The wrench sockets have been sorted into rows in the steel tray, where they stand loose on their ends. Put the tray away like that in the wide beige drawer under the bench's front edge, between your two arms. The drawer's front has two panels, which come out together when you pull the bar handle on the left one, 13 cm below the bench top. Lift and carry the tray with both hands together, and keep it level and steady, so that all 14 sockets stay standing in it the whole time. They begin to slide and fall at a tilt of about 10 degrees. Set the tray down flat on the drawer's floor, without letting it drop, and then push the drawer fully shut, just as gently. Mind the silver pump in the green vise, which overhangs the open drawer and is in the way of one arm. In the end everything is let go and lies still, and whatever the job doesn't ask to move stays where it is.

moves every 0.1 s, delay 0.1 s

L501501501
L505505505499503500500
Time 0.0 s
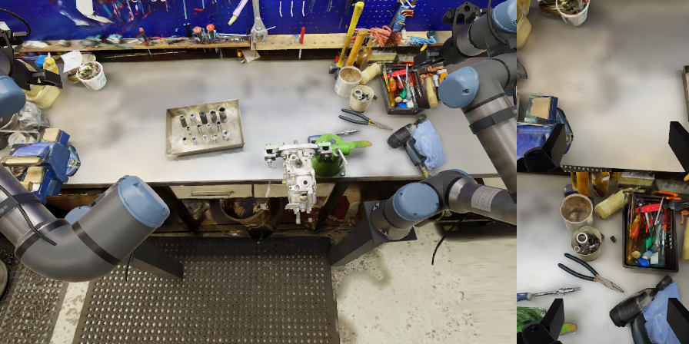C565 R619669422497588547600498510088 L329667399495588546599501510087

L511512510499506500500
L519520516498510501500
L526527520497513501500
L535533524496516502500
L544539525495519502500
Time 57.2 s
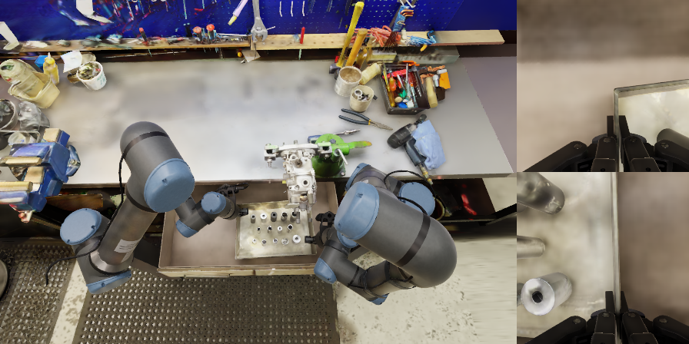C565 R543808315478596516597522501004 L466808345521596517598478501004

R499503498 L500503500
R500503499 L500503501
R500503499 L500503501
R500503499 L501503501
R500503499 L501503501
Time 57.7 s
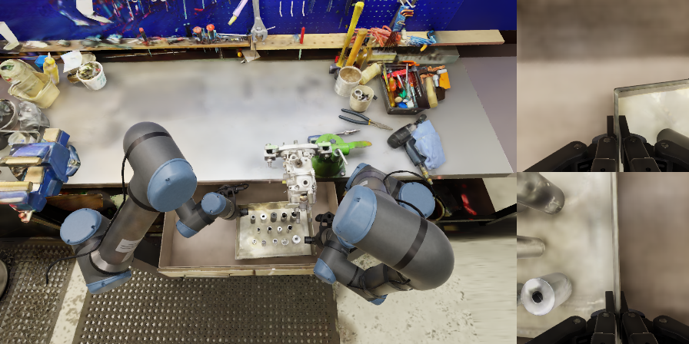C565 R543809315478596516597522501004 L466810345521596517598478501004

R500503498 L500503500
R499503498 L500503500
R499502498 L500502500
R499501498
R499500498
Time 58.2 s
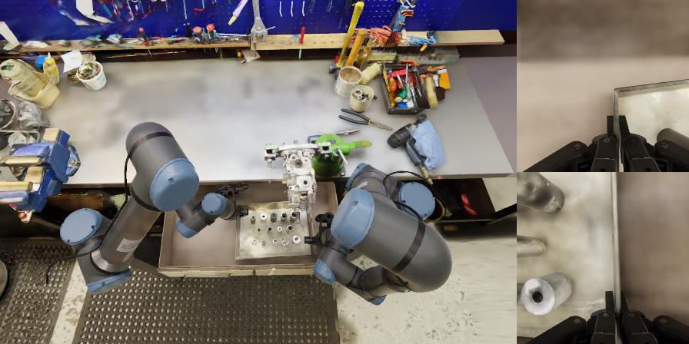C565 R543810315478596516597522501004 L466811345521596517598478501004

R499500498
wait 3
R500500499500499500518 L500500500500499500518
R500499499500499500518 L500499500500499500518
R500499500500499500518 L500499500500499500518
R500499500500500500506 L500499500500500500506
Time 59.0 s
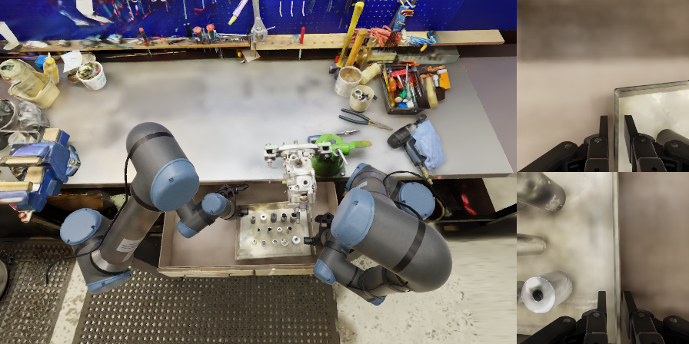C565 R543810315478596515597523502022 L466811345521596517598478502022

R502494500 L500495497
R503489498 L499490494
R504484496 L498487491
R504484496 L498487492
R505484496 L498487492
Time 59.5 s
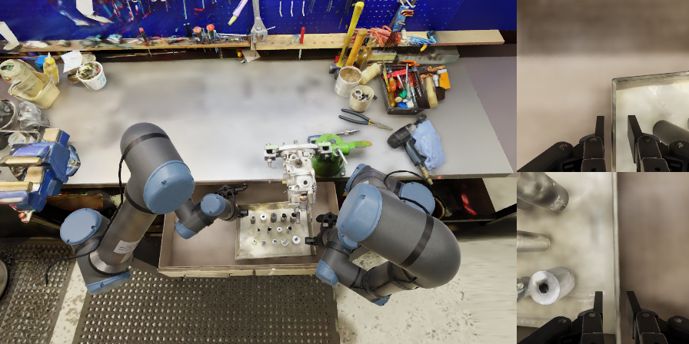C565 R544806314478596515597522501022 L465807343521596517598478502022

R504484496 L498487492
R504484496 L497487491
R504485497 L497488492
R504486496 L497488492
R504486494 L498488491
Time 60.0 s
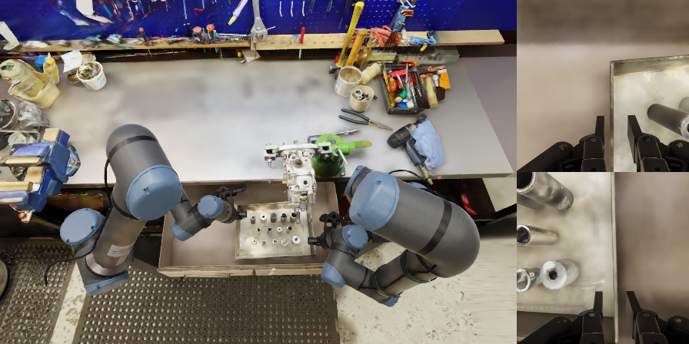C565 R545799312478596515597522501022 L464802339521596517598478502022

R504485493 L498488490500500502500
R504485492 L498488490
R504485493 L498488491
R504485493 L499488491500500501500
R504485493 L498488490
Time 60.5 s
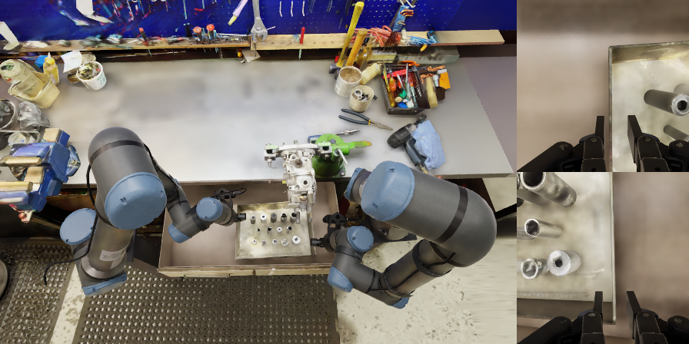C565 R547792309478596515597522501022 L463796335519597517598480502022

R503486493 L498489491500500502500
R503487492 L498489490
R503487490 L499490489500499502500
R503487489 L499490489
R503487489 L499490489500499502500
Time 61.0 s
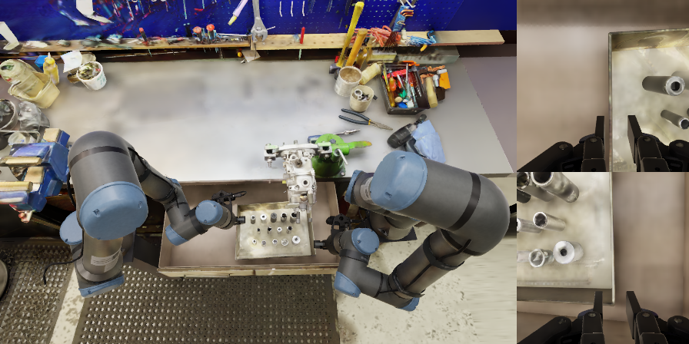C565 R548786305478596515597522501022 L463792330516597517599483502022

R503487490 L499490489
R504487490 L499489488500500502500
R503487489 L499489489
R503488490 L499490490500500502500
R503489489 L499491489
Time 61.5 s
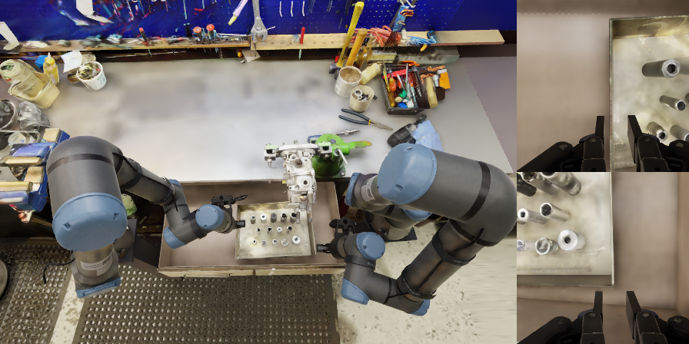C565 R549781301478596515597522501022 L462787325514597517599485502022

R503489488 L499492488500500502500
R503489487 L499491487
R502489487 L500492487500499502500
R503489487 L500491487
R503489486 L500492487500499502500
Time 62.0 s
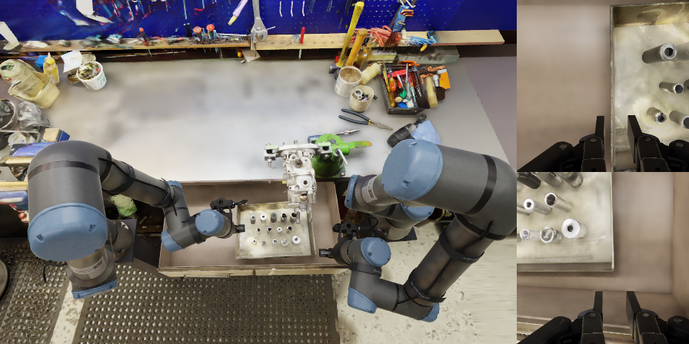C565 R550776296478596515597522501022 L462784320511598517599488502022

R503489487 L499491488
R502490488 L500492489499500502500
R502494493 L500492488
R501497497 L501493486
L501494484500500501500
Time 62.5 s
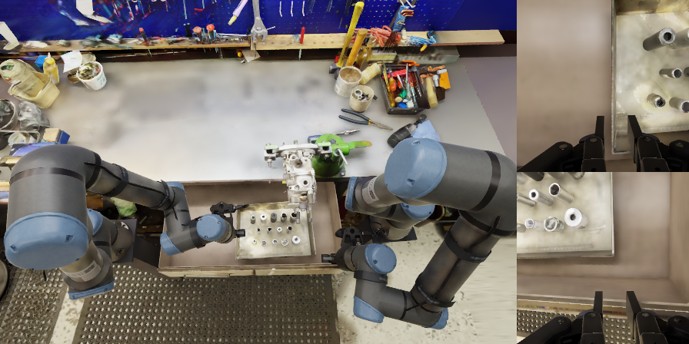C565 R551772292478596515597522501022 L461780314509598516599490502022

L501494484500500502500
L501493485
L500493485500499502500
L500493485
L501495489
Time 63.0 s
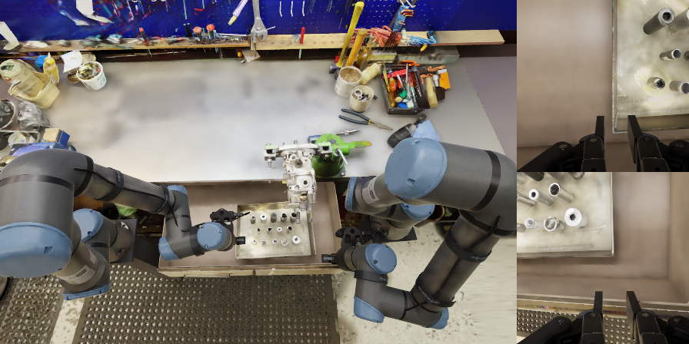C565 R551772292478596515597522502022 L461778307506598516600493503022

L501496489500500501500
L501496488
L501496484500500502500
L501496484
L502496484500500502500
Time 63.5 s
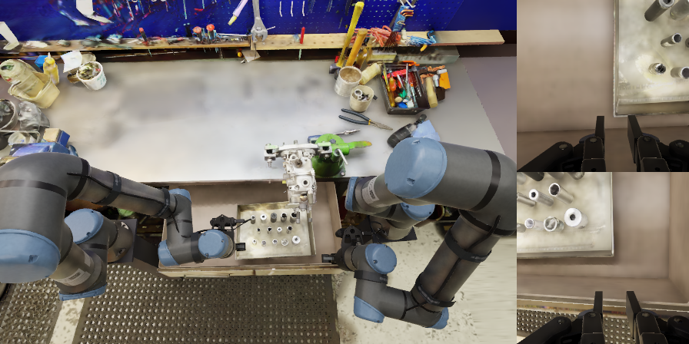C565 R551772292478596515597522502022 L461776301504599516600495503022

L501496484
L502495484500500502500
L501497490
L502497489
L501498488500499501500
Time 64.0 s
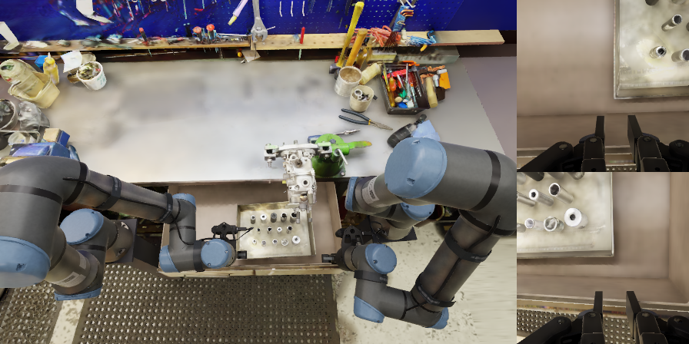C565 R551772292478596515597522502022 L462775295502599516600498502022

L502498483
L502499484500499502500
L502500484500500502500
L501499484
L501499484500500502500
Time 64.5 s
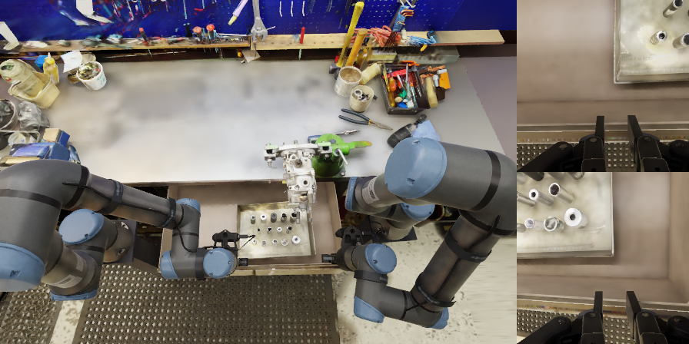C565 R551772292478596515597522502022 L462774288499599516600500503022

L501499489
L502502489
L501505488500500502500
L502506484
L502506485
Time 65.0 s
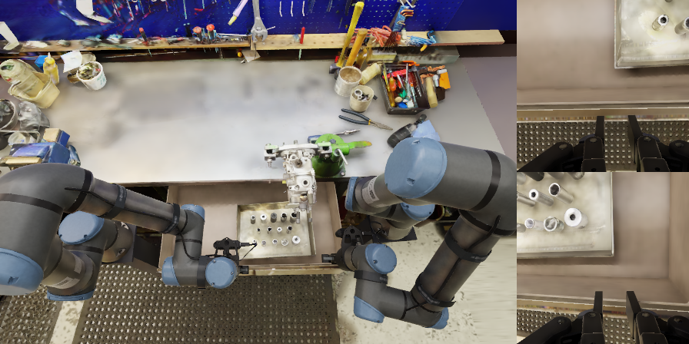C565 R551772292478596515597522502022 L463775282497599516600503503022

L502506485500499502500
L502507485
L502506484
L501506487499500501500
L501509493499500502500
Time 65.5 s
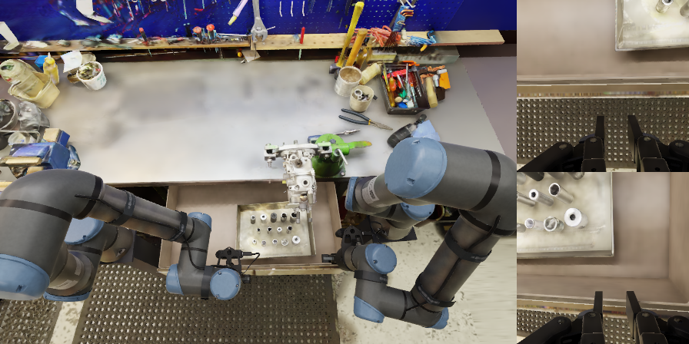C565 R551772292478596515597522502022 L464777275495599516600505503022

L500513500
L500517503500500503500
L500517504
L499518503500499503500
L499515503
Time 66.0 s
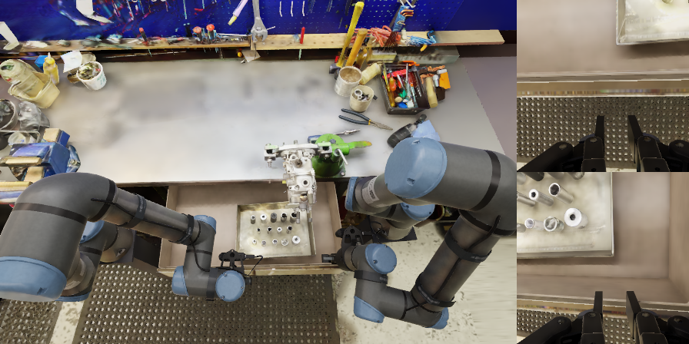C565 R551772292478596515597522502022 L464784275492598515600508503022

L499511508
L500506513
L499503511
L499501508
L499501505
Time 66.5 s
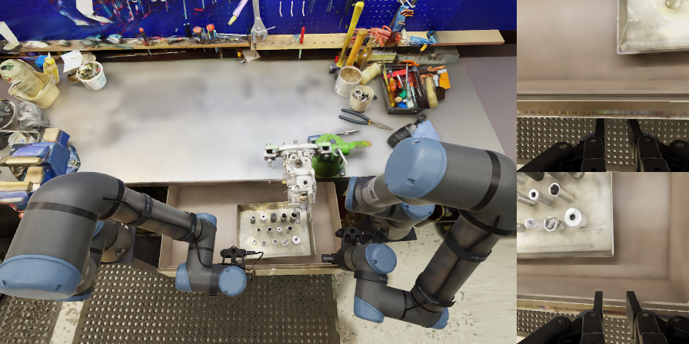C565 R551772292478596515597522502022 L464787279491598515600509503022

L499501507
L499500506
L499500508
L499499511
L499500515
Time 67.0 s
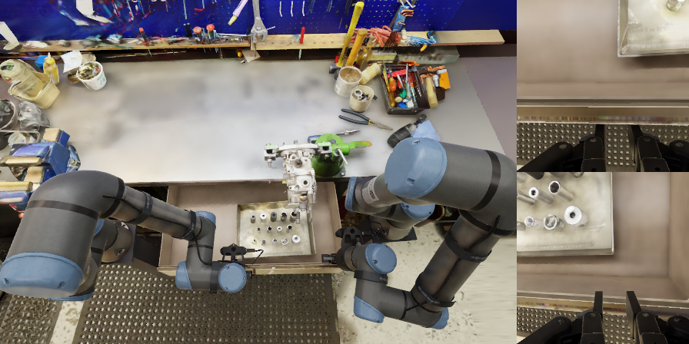C565 R551772292478596515597522502022 L464787281490598515600509503022

L499500517502500500500
L499500519
L499499519503500500500
L498500520
L498500519503500500500
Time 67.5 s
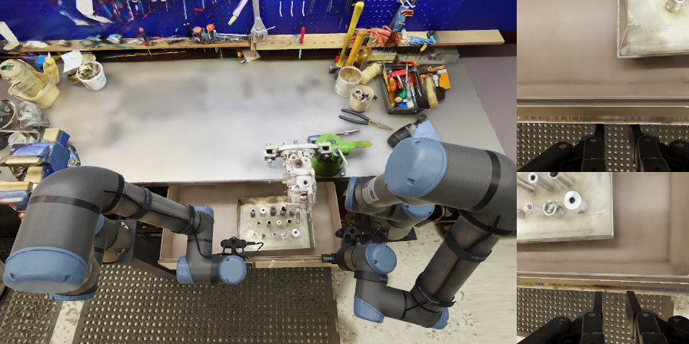C565 R551772292478596515597522502022 L463787289490598517600509503022

L498500519
L499499518
L499500518502499500500
L499500518503500500500
L499500519503500500500
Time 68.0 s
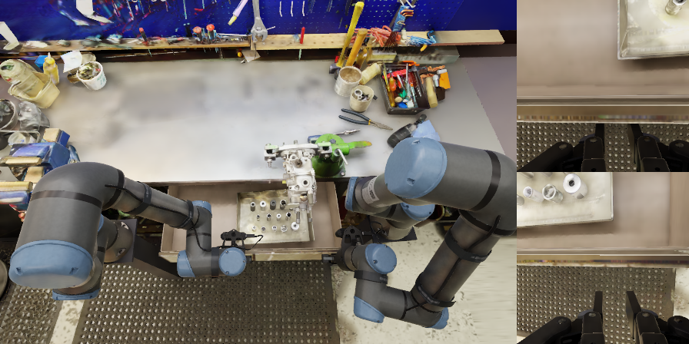C565 R551772292478596515597522502022 L463787296491597520600509503022

L498500519503500501500
L498500519
L498500519503500501500
L498501519
L499501517502500500500
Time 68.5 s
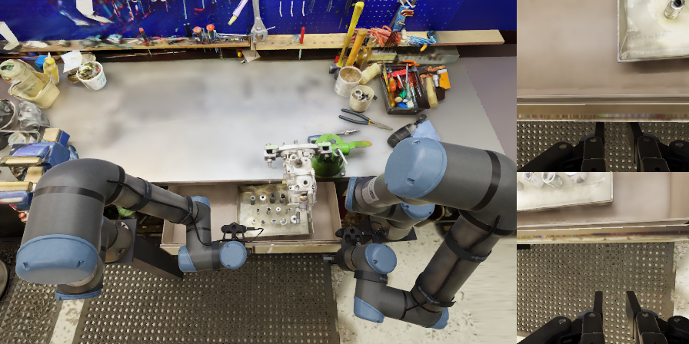C565 R551772292478596515597522502022 L463787303490597524599510503022

L498501518502499500500
L498501518
L498501519503499500500
L498501519
L498501519503500500500
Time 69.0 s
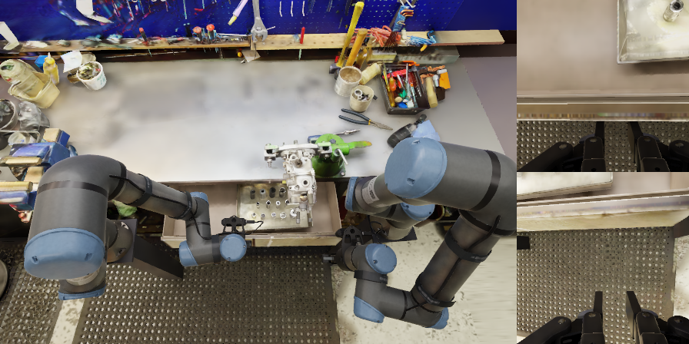C565 R551772292478596515597522502022 L463787310490596526600509503022

L498500519
L498500518503500501500
L498500517
L498501518503500500500
L499501518503500500500
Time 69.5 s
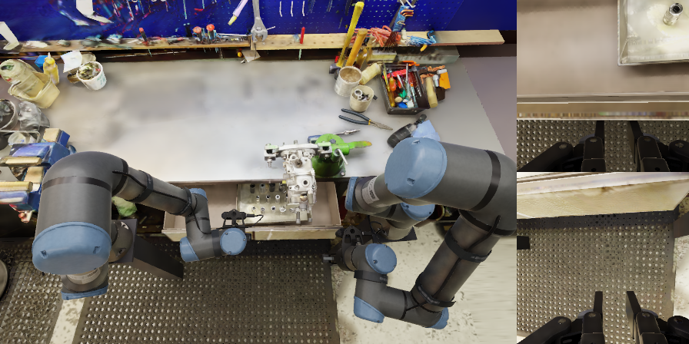C565 R551772292478596515597522502022 L462787318490595529599509503022

L498501519503500500500
L498500519
L498500519502500500500
L498500519503500500500
L498501519503500500500
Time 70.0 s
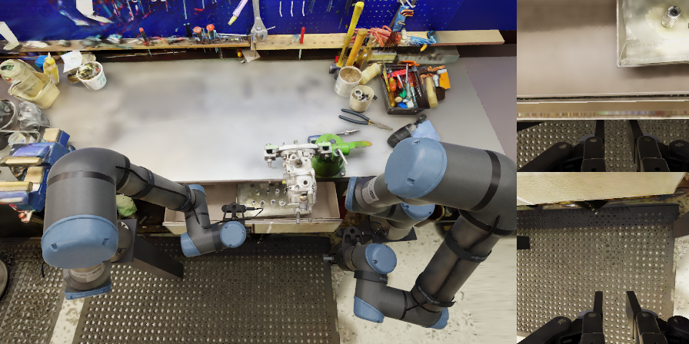C565 R551772292478596515597522502022 L462787326491594532600509503022

L498501518503499501500
L498501518
L498500517502499500500
L499500519502500500500
L498500519503500500500
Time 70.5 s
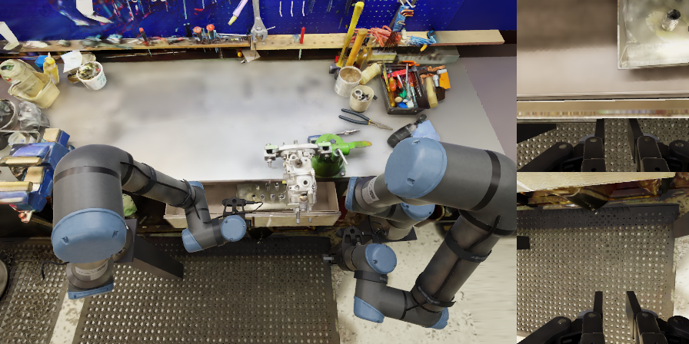C565 R551772292478596515597522502022 L462787332490593535600509503022

L498501519
L498500519503500500500
L498500518
L498500517503500500500
L498500518
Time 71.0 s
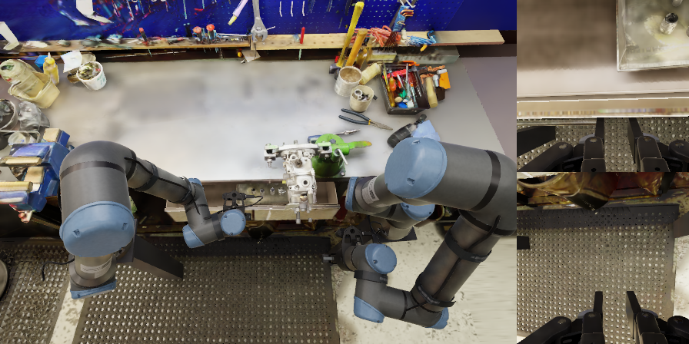C565 R551772292478596515597522502022 L462787340490592538600509503022

L498501518503499500500
L498501519
L499500519503500501500
L499500519
L499500519503500500500
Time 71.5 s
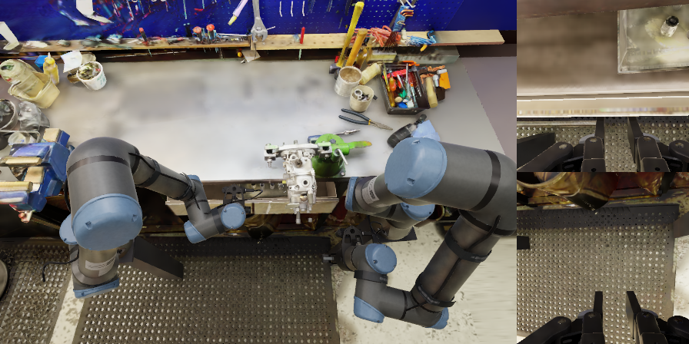C565 R551772292478596515597522502022 L461787348490590542599510503022

L499500519
L499500518503499500500
L498500516
L498500515
L498500514
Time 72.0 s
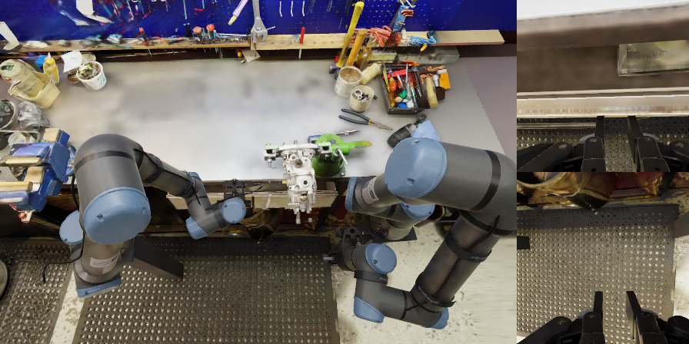C565 R551772292478596515597522502022 L461788355490589544599510504022

L499500513
L500500511
L500500510
L500500509
L499500509
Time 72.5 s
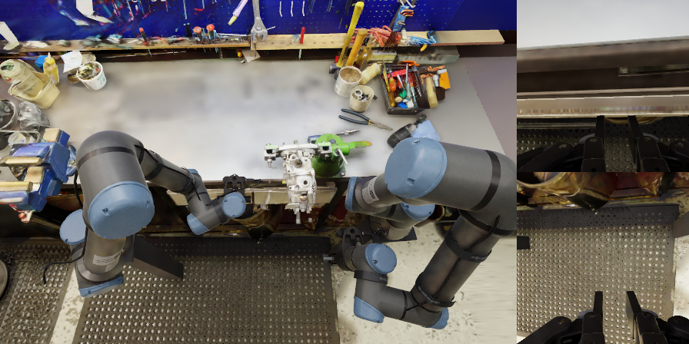C565 R551772292478596515597522502022 L461788359490589544599510504022

L499500508
L499500508
L500500507
L500500506
L500500506
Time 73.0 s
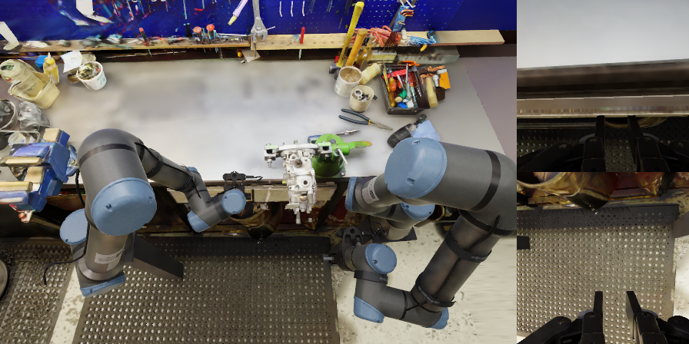C565 R551772292478596515597522502022 L461788362490589544599510504022

L499500505
L499500505
L499500504
L499500505
L499500505501500500500
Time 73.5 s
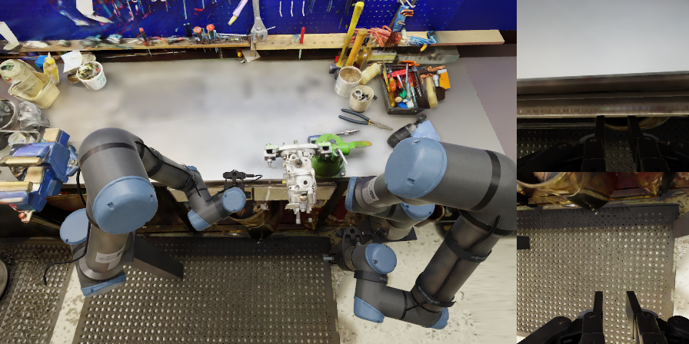C565 R551772292478596515597522502022 L461788363490589544599510504022

L500500505
L500500505
L499500504
L499500505
L499500504
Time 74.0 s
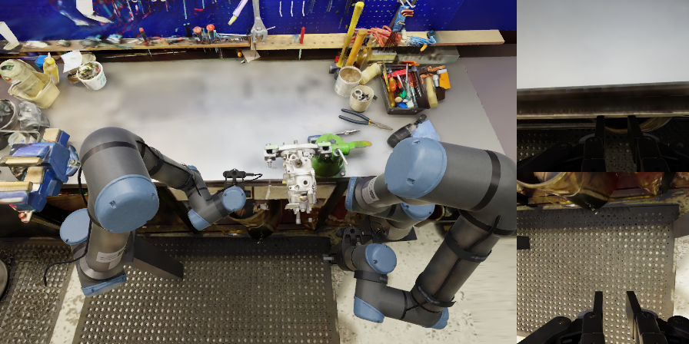C565 R551772292478596515597522502022 L461788364490589545599510503022

L499500505
L500500504
L500500504
L500500502
hold
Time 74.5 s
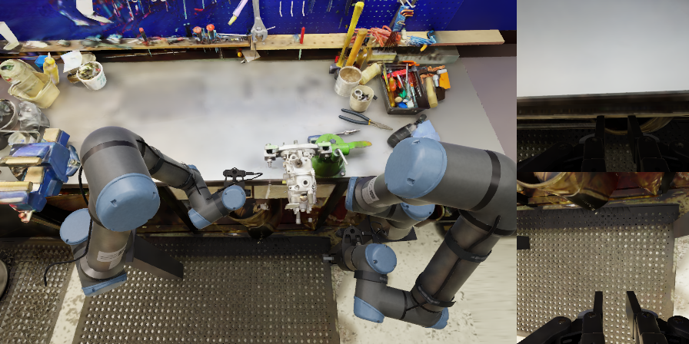C565 R551772292478596515597522502022 L461788365490589544599510503022

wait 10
L499499503
L499499503
L499500504
L500499504
L500499505
L500499505
L500500504
L500500503
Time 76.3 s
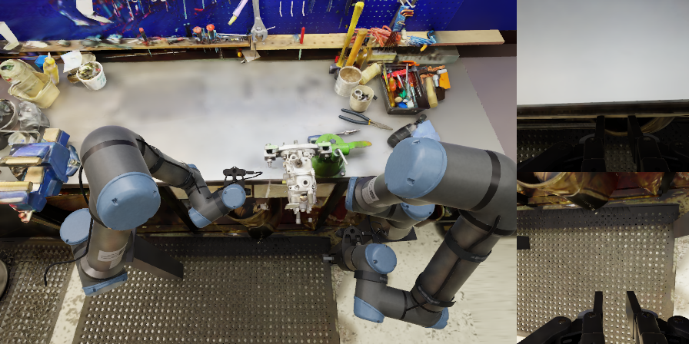C565 R551772292478596515597522502022 L461788366490589544599510503022

L500500502
L500499502
L500495498
L500491493
L500487489
L500488488
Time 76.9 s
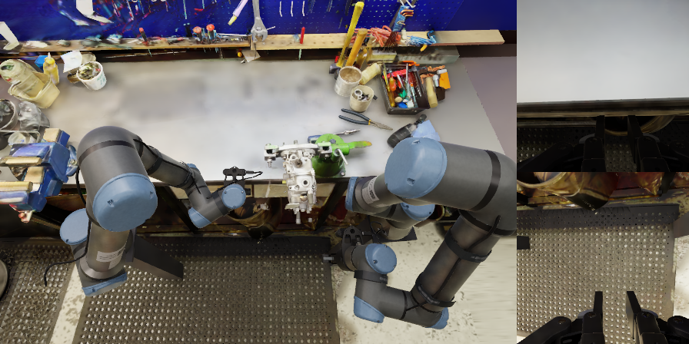C565 R551772292478596515597522502022 L461785365490589545599510503022

L500488488
L500488488
L500488488
L500488488
L500492492
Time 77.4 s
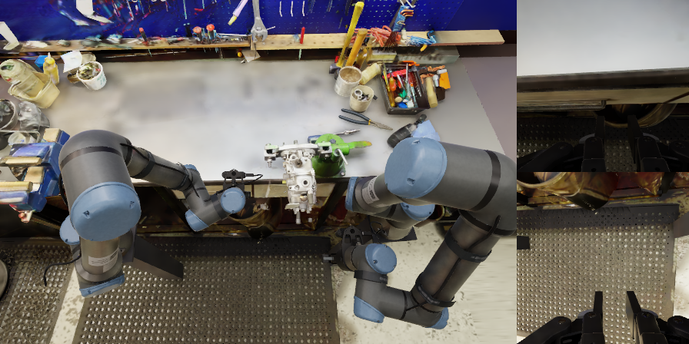C565 R551772292478596515597522502022 L461780359490589545599510504022

L500496496
hold
hold
hold
hold
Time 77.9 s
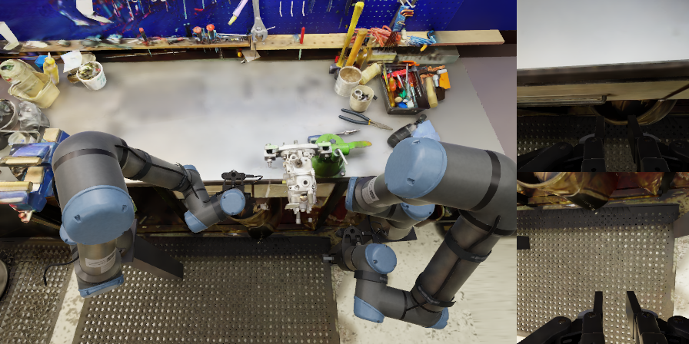C565 R551772292478596515597522502022 L461779358490589545599510504022

hold
hold
hold
hold
hold
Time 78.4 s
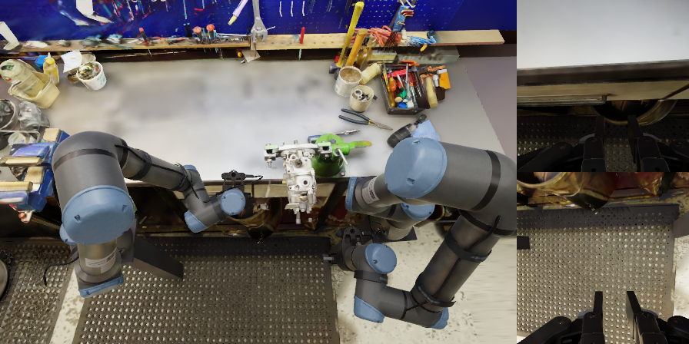C565 R551772292478596515597522502022 L461779358490589545599510504022

hold
hold
hold
hold
hold
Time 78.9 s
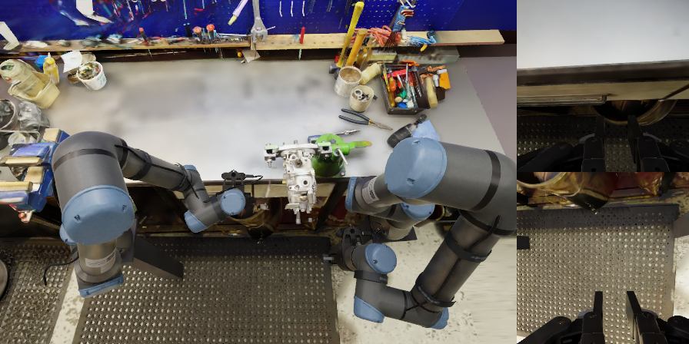C565 R551772292478596515597522502022 L461779358490589545599510504022

done
